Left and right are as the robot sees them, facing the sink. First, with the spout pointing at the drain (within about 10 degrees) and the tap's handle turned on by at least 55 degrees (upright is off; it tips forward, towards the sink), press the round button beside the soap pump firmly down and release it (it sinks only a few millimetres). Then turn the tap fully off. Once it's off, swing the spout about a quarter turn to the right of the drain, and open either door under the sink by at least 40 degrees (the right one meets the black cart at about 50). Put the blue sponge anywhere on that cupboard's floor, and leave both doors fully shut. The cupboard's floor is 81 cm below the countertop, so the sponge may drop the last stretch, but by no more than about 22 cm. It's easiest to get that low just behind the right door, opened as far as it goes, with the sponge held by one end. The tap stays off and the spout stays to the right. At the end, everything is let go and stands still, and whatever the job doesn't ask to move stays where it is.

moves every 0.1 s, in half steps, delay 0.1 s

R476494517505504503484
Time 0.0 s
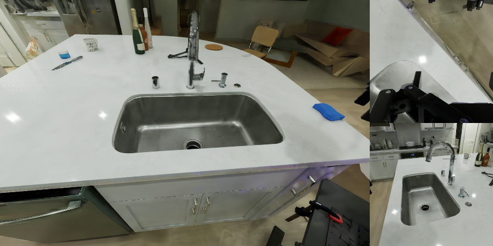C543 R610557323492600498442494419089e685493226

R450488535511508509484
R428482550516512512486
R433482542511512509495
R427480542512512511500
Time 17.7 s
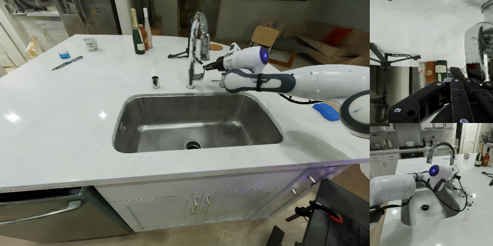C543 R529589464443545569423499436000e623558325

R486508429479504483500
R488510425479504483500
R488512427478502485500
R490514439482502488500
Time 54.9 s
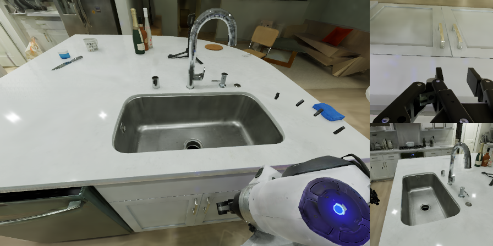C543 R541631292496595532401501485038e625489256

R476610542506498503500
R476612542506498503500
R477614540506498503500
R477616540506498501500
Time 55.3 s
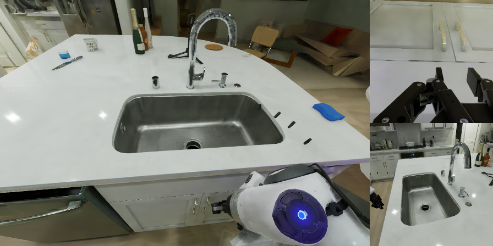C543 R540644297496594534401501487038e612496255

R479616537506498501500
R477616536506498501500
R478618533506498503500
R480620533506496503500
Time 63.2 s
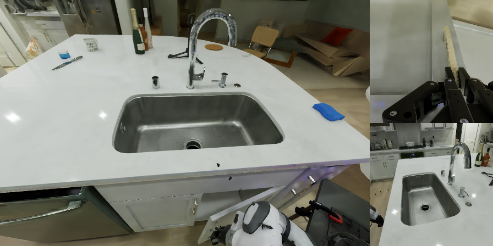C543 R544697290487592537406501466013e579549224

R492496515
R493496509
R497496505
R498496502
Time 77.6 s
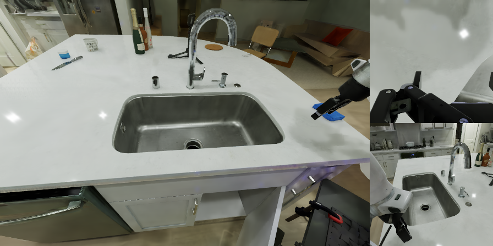C543 R638594366492598520409501459089e661484245

R552510555506498503500
R554510557509498505500
R563510560511498509500
R551508547507498507500
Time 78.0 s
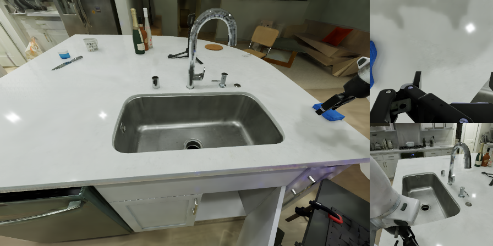C543 R648594373492597524408502461089e661484250

R555510545511498509500
R559508544516496510500
R569510547520496511500
R556510537516496510500
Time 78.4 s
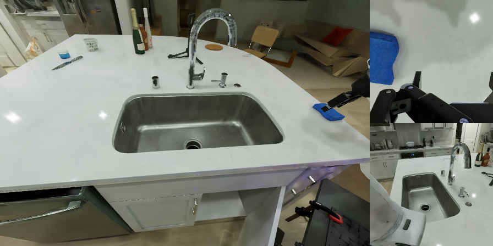C543 R660595380488594532407501463089e662484254

R557512532517496510500
R557510532522496511500
R561510534524496513500
R554510527521496509500
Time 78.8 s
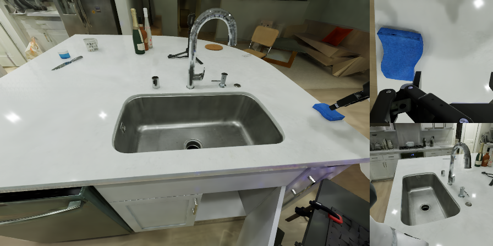C543 R670595384484590540407500464089e664484256

R548510524519494505500
R538506525517494504500
R530504526517494504500
R528504524515496504500
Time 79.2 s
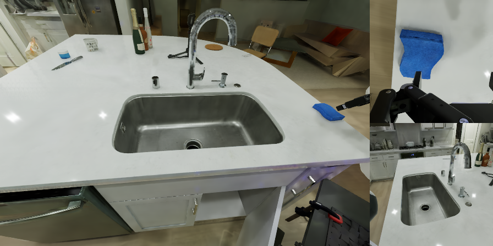C543 R679597385481586548407499464089e666485258

R521504523512496502500
R517502522510496501500
R515502520510496501500
R513502520510496501500
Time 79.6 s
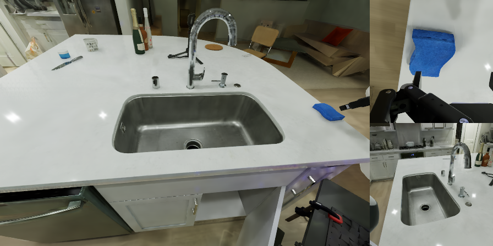C543 R683597387479583552407499464089e666485260

R513502518510496501500
R511500519508496501500
R504500516506496499500
R498500514504494499500
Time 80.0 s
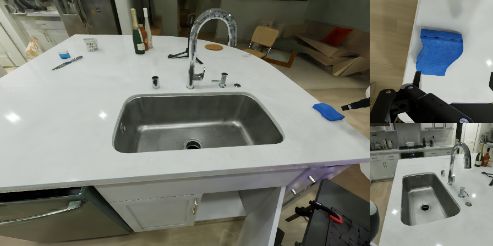C543 R686597388479581555407500465089e666485261

R492500513504494499500
R490500514504494501500
R490498514504494501500
R492498513504494501500
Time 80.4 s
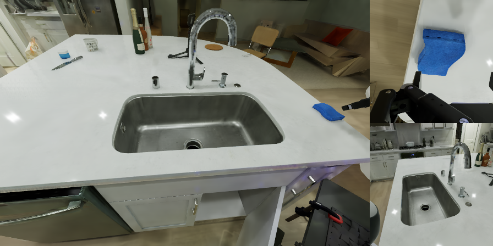C543 R686597388479581555407500464089e666485261

R493500511
R495500507
R499502504
R498500500
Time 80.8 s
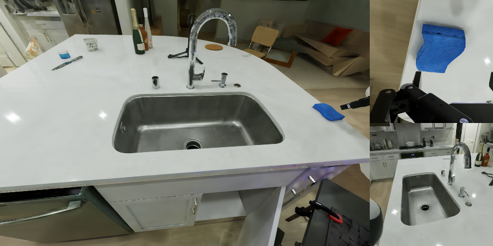C543 R685597389477580556407500462089e666485263

hold
hold
hold
R504528499
R508552501
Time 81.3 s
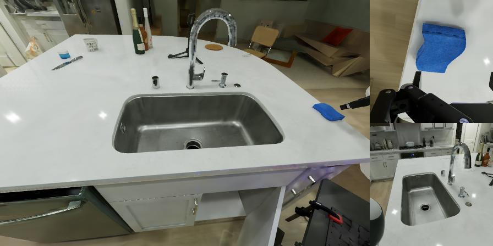C543 R685597390477580556408500462089e665485264

R510562503
R511564509
R508558513495500495500
R506552515495500495500
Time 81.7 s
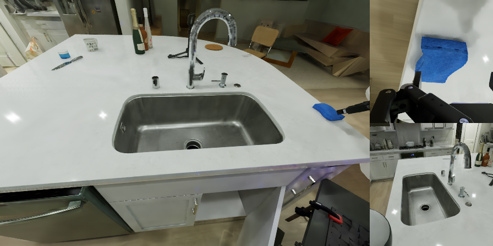C543 R686605389475579557408499462089e661486270

R506540513497500494500
R506534511
R503528508
R501526506
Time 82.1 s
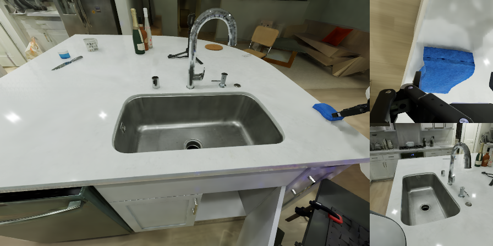C543 R686610391476579556408500461089e657488277

R501526506
R501526506
R501526504
R500522502
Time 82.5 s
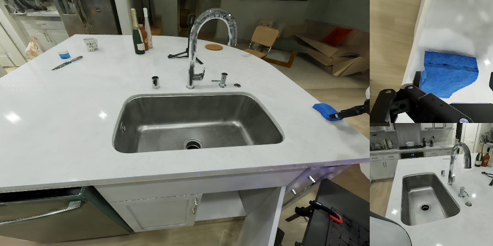C543 R686613392477579556408500461089e654489280

R502516502
R502512500
R502508500
R502506498
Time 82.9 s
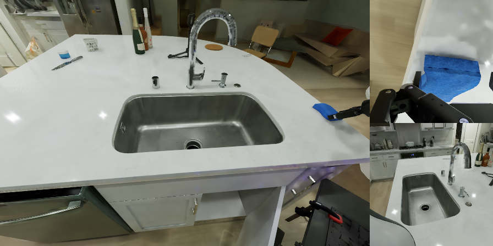C543 R686614393477580556408501461089e653490282

R502506498
R502506498
R504504497
R504504497
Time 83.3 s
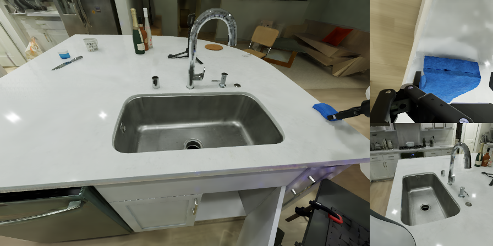C543 R685615392477580556408500461089e653490282

hold
hold
hold
hold
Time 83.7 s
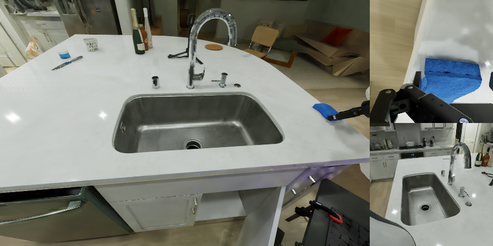C543 R686615392477580556408500462089e653490282

R500498500500502500460
R500498500500502500460
R500500500500502500460
R500500500500500500460
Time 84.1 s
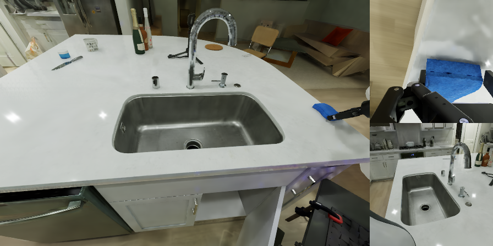C543 R686615392477580556408500462073e653490282

R500500500500500500460
R500500498500500500460
R500500498498500500460
R500500498500500500460
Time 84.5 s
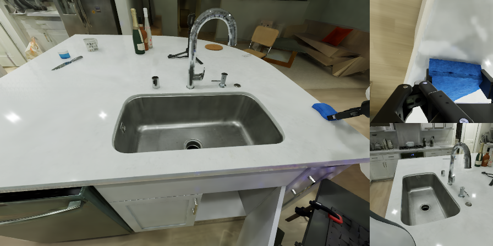C543 R686615392477580556408500462063e653490282

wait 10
R500476498
R498452498
R486426484
R469404468
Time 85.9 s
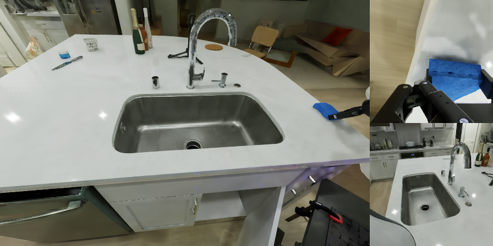C543 R687613392479581555408502462063e655489280

R448396445501500506490
R431394425503500510490
R419394412504500512490
R416394405506500511490
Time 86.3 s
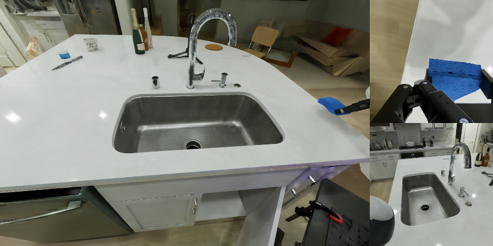C543 R683602388481582553408503462063e663486265

R441420423505500509490
R464448446505502507490
R485476466503502506490
R493496479
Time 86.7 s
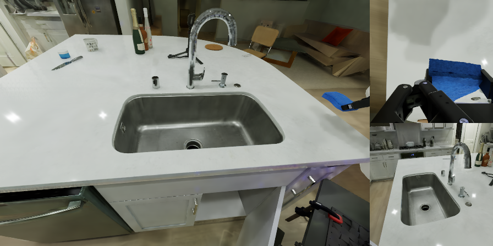C543 R674590379477580556408501461063e670485245

R496504486
R497506490
R499504494
hold
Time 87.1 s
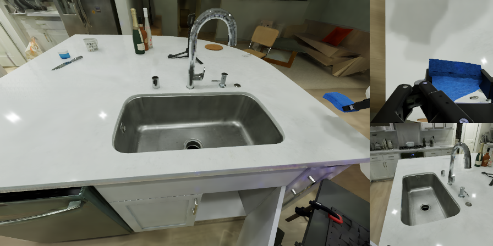C543 R674590377477580556408501461063e671485242

hold
hold
hold
hold
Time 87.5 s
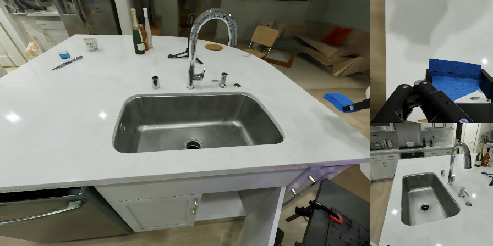C543 R674590377477580556407500462063e671485242

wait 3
R472498504498492500490e496500503
R398490508494472497490e491498507
R288482501489442493490e482496515
R176474476482410488490e473494522
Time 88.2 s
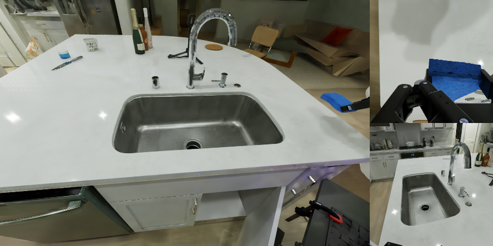C543 R667590377474581553410501455063e670485242

R234478478486428490490e477494523
R196480431483414480490e471494526
R304492442486440484490e479496521
R245496380480416472490e469494522
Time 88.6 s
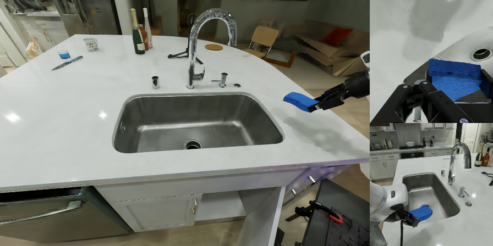C543 R623586370462586534436502423063e667485243

R213502308478396459490e460494520
R270502338483416466490e466494519
R273504291486410456490e460494516
R315510259490404445490e459496512
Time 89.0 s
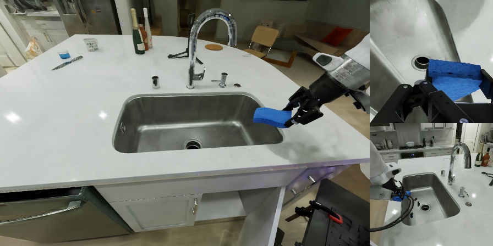C543 R586586345468594510478503403063e664484243

R371508314494426454490e465496513
R387504300499426452490e465496509
R421502311505430451490e467498507
R441500320508434453490e468498504
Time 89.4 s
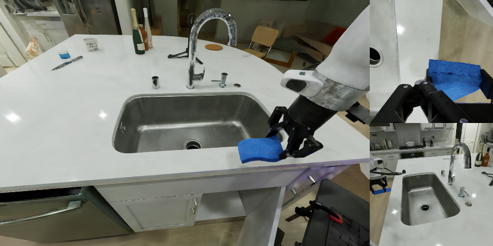C543 R566586313491600501520503402062e662484241

R452498361507450465490e471498508
R469498420501472480490e475498511
R481500468496486488490
R487502492493494493490
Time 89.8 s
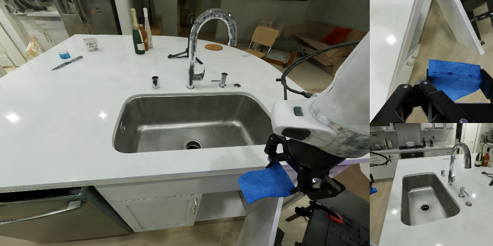C543 R561586293507599508543504410062e660484240

R487504496493496495490
R485504494493498495490
R487502494494498497490
R487502494494498497490
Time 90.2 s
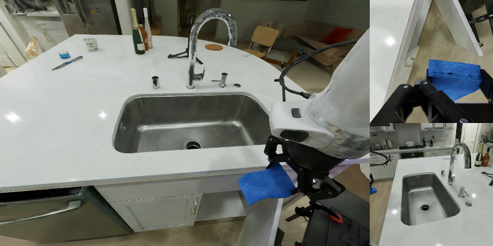C543 R561586292509599507544503410062e659484240

R489502495494498499490
R493500495
R495500495
R499498494
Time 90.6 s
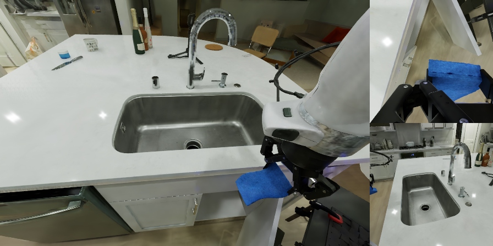C543 R559586293510599505544500410062e657484242

R501498494
R501498494
R501498494
R501498494
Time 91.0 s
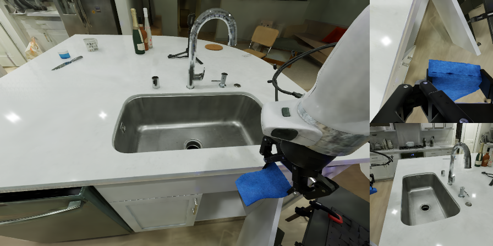C543 R559586293510599505545500411062e657484243

R503498495
R504498497
R504498499
R504498499
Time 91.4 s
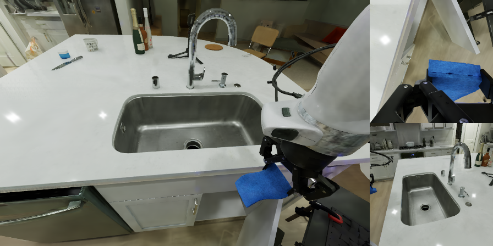C543 R559586292510599504545499411062e657484243

R504500499
R504502499
R504502499
R504504499
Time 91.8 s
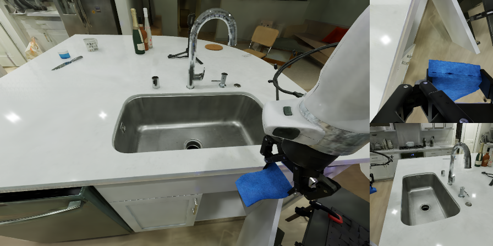C543 R559586292509599504545500410062e657484242

hold
hold
hold
hold
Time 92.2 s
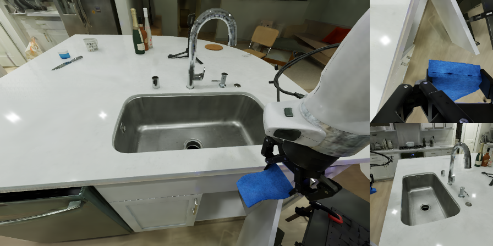C543 R560586292510599504545499410062e657484242

hold
R496530501502490500490
R494560501504482497490
R492588501506476497490
R492580503506480497490
R491586507507476495490
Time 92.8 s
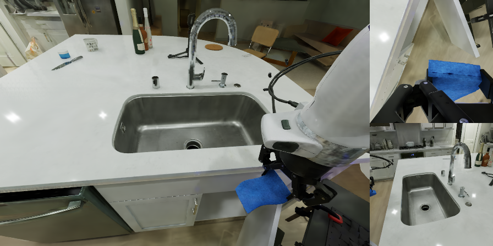C543 R560593291509599505551499414062e656484243

R487588510509474495490
R485598510511470494490
R485582506509476495490
R484586504507474495490
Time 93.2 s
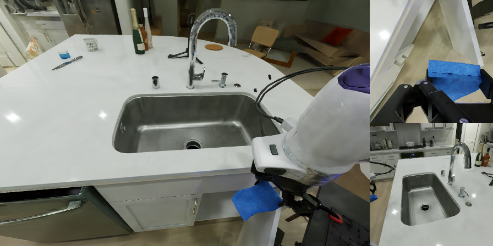C543 R560605291510599508560501420062e652484246

R485588506507472495490
R483598506508470497490
R484582504508476497490
R484588502506476497490
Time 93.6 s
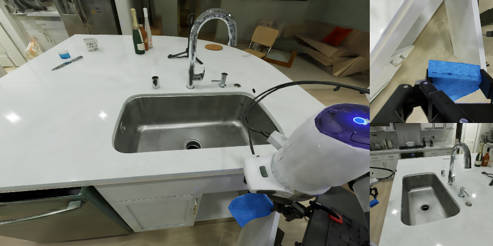C543 R559616291511599512569502428062e645484251

R484590504508474497490
R482600504508472497490
R484584502506480497490
R482590500504480497490
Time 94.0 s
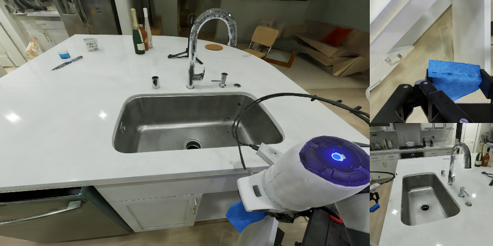C543 R559628291511598517579502438062e637486257

R480594501504478497490
R478604503506476499490
R478588503504482499490
R476592501504482499490
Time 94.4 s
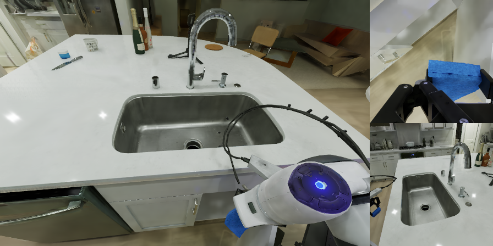C543 R559639291510597521586502448062e629489263

R474596502504480499490
R472606500506476499490
R473590496504482499490
R473596496502482500490
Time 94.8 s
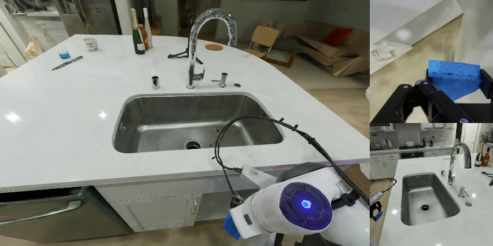C543 R559651292509597524591501459062e620494270

R471600498504480499490
R472610500506476499490
R475594497504482499490
R475600497504482499490
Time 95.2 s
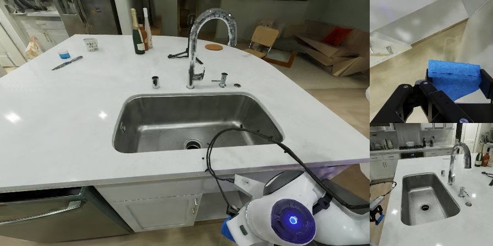C543 R558662292509596527595500469062e610501274

R474604502504480499490
R475612506506478501490
R478596503504482501490
R480602505504484501490
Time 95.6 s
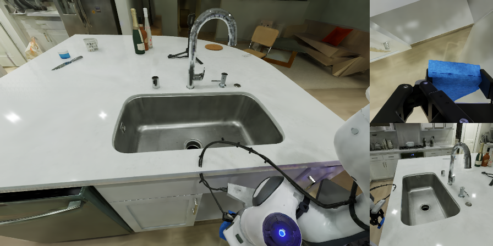C543 R557675293507595531598499481062e600511277

R479606509504482499490
R480614513506480499490
R481598509504484501490
R483604510504486501490
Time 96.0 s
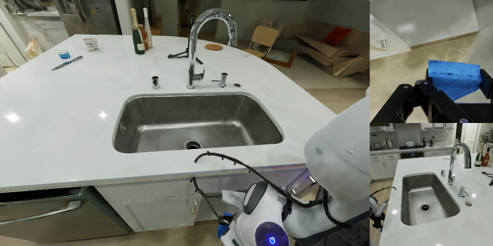C543 R557685295506594534599498489062e593519278

R484606514504486501490
R483614521506484501490
R486598514504486501490
R486604516504486499490
